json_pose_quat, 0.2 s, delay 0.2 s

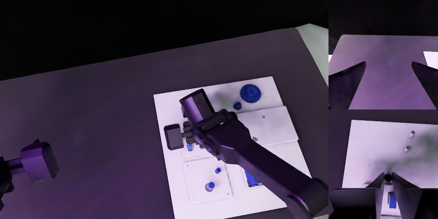R 396 -141 43, 46 0 -89, 1 -100 0, 11. L 352 245 267, 74 -2 -68, 0 -100 3, 86. Camera 157 -4 754, 40 -8 -91, -21 -98 -1
{"right": {"position": [0.396, -0.141, 0.043], "rotation": [0.000, -0.972, -0.005, -0.235], "gripper": 0.011}, "left": {"position": [0.352, 0.245, 0.267], "rotation": [0.014, 0.916, 0.004, 0.402], "gripper": 0.086}}

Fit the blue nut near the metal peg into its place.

{"right": {"position": [0.396, -0.142, 0.040], "rotation": [0.001, -0.972, -0.001, -0.235], "gripper": 0.000}, "left": {"rotation": [0.013, 0.915, 0.004, 0.402]}}
